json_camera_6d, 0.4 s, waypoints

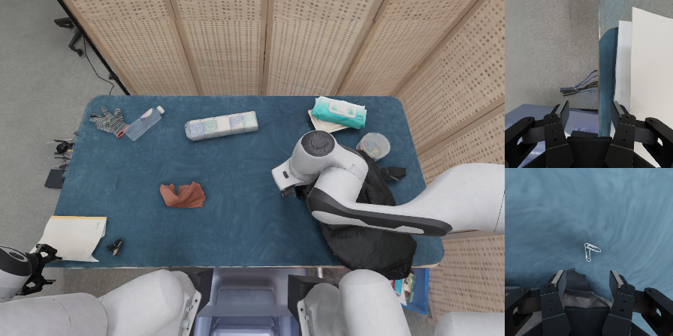R 145 65 803, 0 37 93, -40 -85 34, 52. L -634 327 724, -2 47 88, 2 -88 47, 50. Camera 851, 0 -36 -93
{"right": {"position": [0.145, 0.065, 0.803], "rotation": [-0.917, 0.371, -0.144, -0.398, -0.853, 0.337], "gripper": 0.052}, "left": {"position": [-0.634, 0.327, 0.724], "rotation": [-1.000, -0.027, -0.011, 0.019, -0.882, 0.471], "gripper": 0.050}}

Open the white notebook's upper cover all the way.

{"right": {"position": [0.145, 0.066, 0.803], "rotation": [-0.916, 0.374, -0.145, -0.401, -0.854, 0.332], "gripper": 0.052}, "left": {"position": [-0.625, 0.263, 0.686], "rotation": [-1.000, -0.002, -0.003, 0.000, -0.903, 0.430], "gripper": 0.050}}
